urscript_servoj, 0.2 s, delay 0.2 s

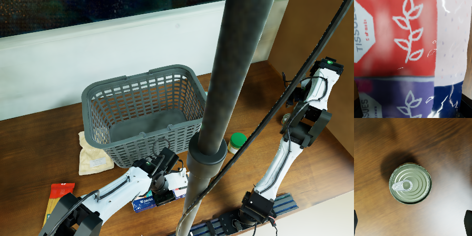R joints -51 138 141 -82 -1 -22, 318 -647 137, 13 -14 -98, -48 -87 6, 104. L joints -53 88 53 -44 5 35, 166 8 60, 3 -21 -98, -100 -3 -2, 68. Camera -110 53 886, 57 -18 -80, -31 -95 0
servoj([-0.8865, 2.4093, 2.4527, -1.4341, -0.0151, -0.3839]) # right
rq_move(2) # right
servoj([-0.9198, 1.5390, 0.9276, -0.7671, 0.0939, 0.6157]) # left
rq_move(90) # left

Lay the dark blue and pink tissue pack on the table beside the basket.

rq_move(0) # right
servoj([-0.8993, 1.6065, 0.9655, -0.7257, 0.1638, 0.6602]) # left
rq_move(101) # left
